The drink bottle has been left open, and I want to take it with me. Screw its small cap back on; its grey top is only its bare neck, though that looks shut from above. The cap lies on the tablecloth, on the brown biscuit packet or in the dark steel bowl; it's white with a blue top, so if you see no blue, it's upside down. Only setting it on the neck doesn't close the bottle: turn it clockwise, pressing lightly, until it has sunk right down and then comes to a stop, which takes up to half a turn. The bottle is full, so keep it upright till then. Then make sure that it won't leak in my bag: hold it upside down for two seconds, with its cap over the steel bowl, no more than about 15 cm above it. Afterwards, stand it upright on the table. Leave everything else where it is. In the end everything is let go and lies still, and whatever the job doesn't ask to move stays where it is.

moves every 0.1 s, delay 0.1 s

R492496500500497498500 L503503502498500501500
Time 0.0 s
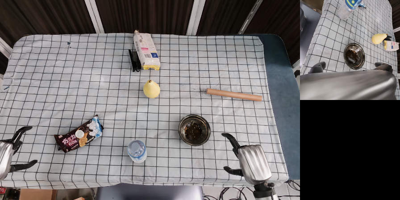C567 R557674276440570538488445583106e607613207 L401664279539574555500441581103e367604203

R485492501500494495500 L505506504496500503500
R469483501500487490500 L510512509493501505490
R458476502500483487500 L514517512490501507490
R450472503500480486500 L517520514488501508487
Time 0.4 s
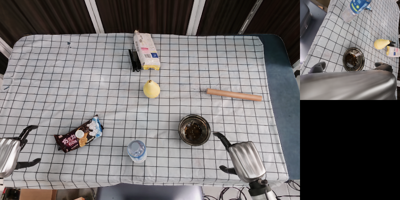C567 R546668276445578529468448579106e607605214 L404669281533582547505449586095e368602207

R449473504499479484500 L517520515488500508492
R449476507499478483495 L517520516487500509489
R450479509500478484495 L518521516487500508493
R448487511500478483488 L519520516487501508489
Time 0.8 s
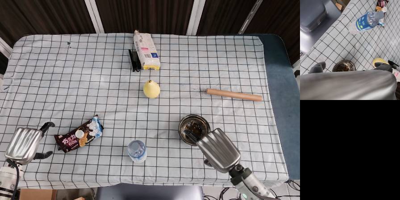C567 R526659278458590513436460566104e602588228 L411678288521593531511466594079e370599216

R444494512500477482490 L520521515487501508492
R437497504500475482481 L520520515488500508489
R434497496501475481485 L520521514487500507492
R436498493500476482481 L520520514487500507490
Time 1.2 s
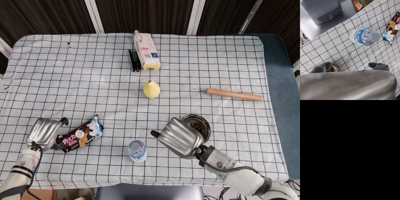C567 R506658281477597504413478544080e589576241 L417686293510598515515483598064e375598227

R439498493500477483488 L518519515489500507494
R455499496501483487491 L514514510492500505495
R468500496501488492500 L510509506494500503500
R485501498500495496500 L505504504497500501500
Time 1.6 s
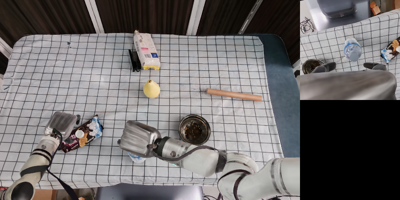C567 R484658279498600500402498518059e570566250 L423693297500600500516500599053e384596239

R494500499 L502501502
hold
hold
hold
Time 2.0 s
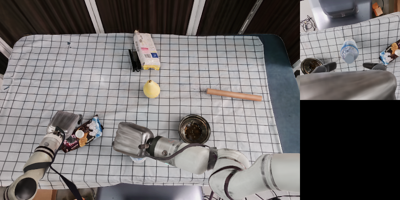C567 R483658278499600500401499516059e567565251 L423693298500600499516501599053e385596240

R501504501 L500504501
R501508501 L500509501
R501513500 L500514499
R501514500 L500516498
R501513500 L500515498
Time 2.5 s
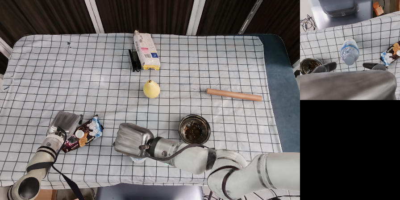C567 R483663278500600500401500516059e566568252 L423698298500600500516500599053e386600240

R501507500 L500509499
R500506500500500500492 L500507499
R500506500500500500492 L500507499
R501507500 L499508499
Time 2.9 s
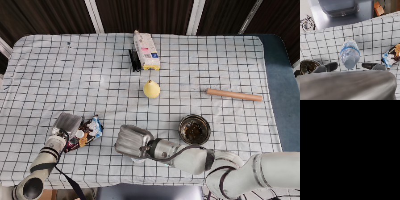C567 R483666278500600500401500516050e566571254 L424701298500600500516500599053e387603240

R501506501 L499508499
R500504501 L500505499
R500504501 L500505498500500501495
R500505500 L499506500500500501495
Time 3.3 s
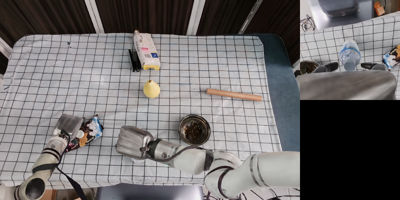C567 R483667278500600500401500516050e565572254 L424703298500600500516500599050e387605240

R501504500500500500460 L499504500500500500460
R501501500500500501460 L500501499500500500460
R501500501500500501480 L500501499500500500475
R500500501500500500479 L500501499500500500475
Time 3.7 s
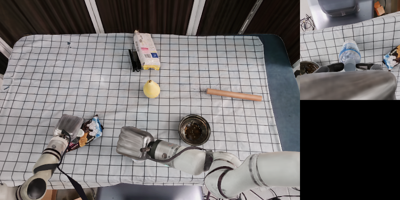C567 R483668278499600500401499516026e566573255 L424704298500600500516500599029e387606240

R500500501500501500479 L499501499500500500475
R500500501500500500479
hold
hold
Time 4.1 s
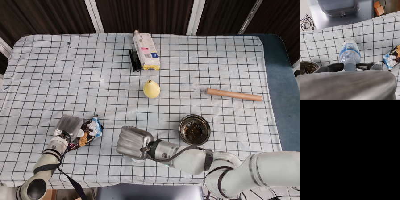C567 R483668278499600500401499516026e566574255 L424704298500600500516500599029e387606239

hold
hold
R500497500 L500494500
R500493500 L500487500
R499487501500502500490 L502476503498499496490
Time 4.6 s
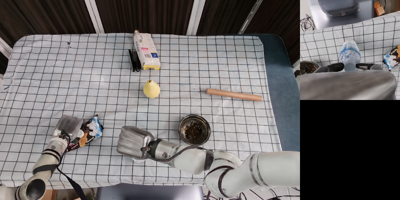C567 R484668278500600499401500516026e565572254 L423703297500600499516501599029e386602239

R496481504501503501490 L504469505497498492490
R495482511502507501490 L507468508493495486490
R495487516502512501490 L510470508489493479490
R493492518501515501490 L512470510488493476490
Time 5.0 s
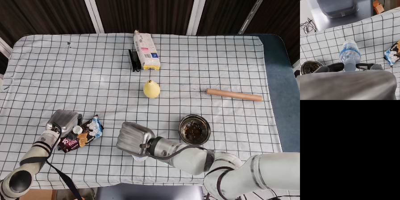C567 R484664282501600499404501528026e560567253 L426690300522597490509508599029e383592238

R491494519501516501490 L511472509487492475490
R491496519501517501490 L511473508487492474490
R491496519502517501490 L511473508487492474490
R492496520502517501490 L511473507487492474490
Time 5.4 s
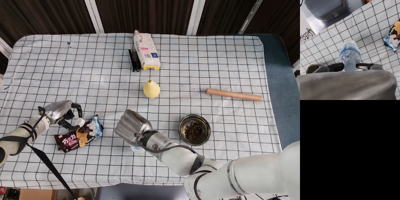C567 R483664289500600498414501551026e547564254 L431679304557579479503524597029e379585233

R492495522502517501490 L513473507487493473490
R492496522502517500490 L514473507487492473490
R492496521502517500490 L515473507486492473490
R491496521502517501490 L515472507487493473490
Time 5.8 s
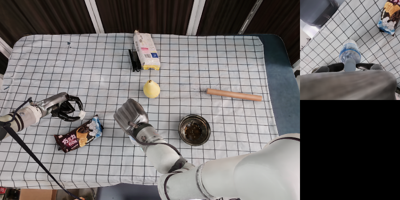C567 R482664296500600498428501569026e536564252 L434670307582552476503539592029e377588231

R491496521502517501490 L515472507487493473490
R492497518502514501490 L516472507487492472490
R492499514502510501490 L516472508487492473490
R494503509501506500490 L516472508487492472490
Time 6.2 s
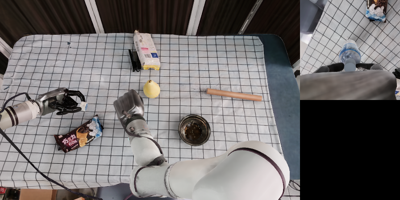C567 R480664304500600499447501585026e524566250 L440657311598506483511556582029e378595233

R495505505 L515472508488493473490
R497507502 L515473507489493474490
R498507502 L513474507489493475490
R499504504 L509481505492495482490
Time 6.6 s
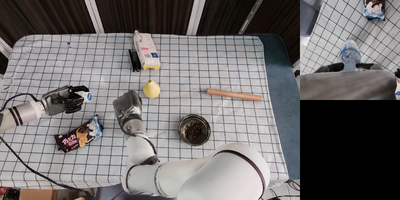C567 R480668304500600498448501586026e522569250 L445647314594467496525563573029e380601233

R499502504 L506486504495496488490
R500501502 L503492503497498494490
L502497501
hold
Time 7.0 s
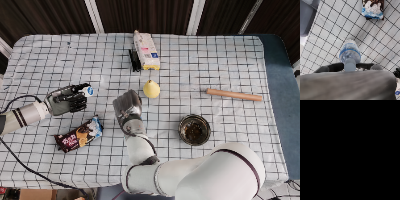C567 R479668305500600500449500586026e521570251 L446644315591458502528564571029e380603233

L502498499
L502498500
hold
hold
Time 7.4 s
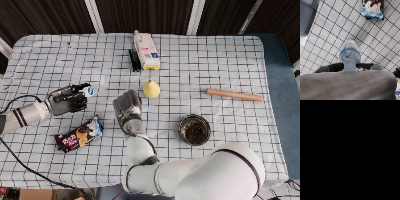C567 R479668305500600500448500586026e521570251 L447643315591458501529564571029e381603233

hold
hold
R500501500500500500504
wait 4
R500495500500500500522
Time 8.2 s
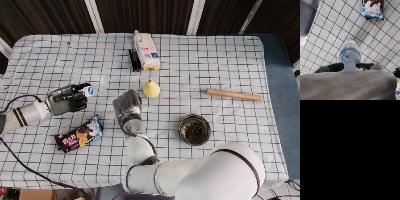C567 R479668306500600500449500586026e522570251 L447643315591458501529564571030e381603233

R500490500500500500522
R497479501501499504524
R494471501501498508516
R492470505502497516510
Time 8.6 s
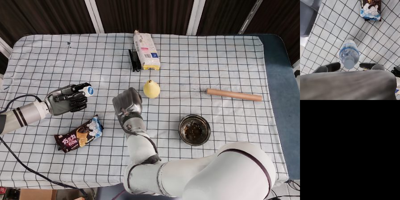C567 R479663306496600500448498586045e525568251 L447643315591458501529564571030e381603233

R489472508503495523505
R491476509504494526500
R491477510504495527500
R491479510504495528500
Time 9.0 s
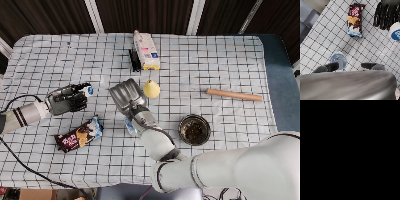C567 R472651309458591503447473581050e542571256 L447643315591458501529564571030e381603233

R490480509504494528500
R491481510503494528500
R490481510503495528500
R488484509504496526500
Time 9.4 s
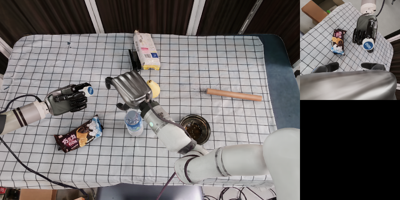C567 R467642312428569502455452575050e555584259 L447643315591458501529564571030e381603233

R486487507504495524500
R481495504502496517500
R478502503502498510500
R478504499501498505500
